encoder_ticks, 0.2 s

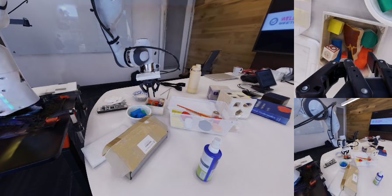R joints -12 51 12 -104 -41 158 -31, 652 18 109, 15 -9 -98, -88 45 -18, 32. Camera 359 -603 454, 34 82 -47, 92 -38 0
1912,2630,2190,866,1584,3846,1697,32

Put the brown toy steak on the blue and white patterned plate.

1852,2642,2215,859,1590,3845,1619,31
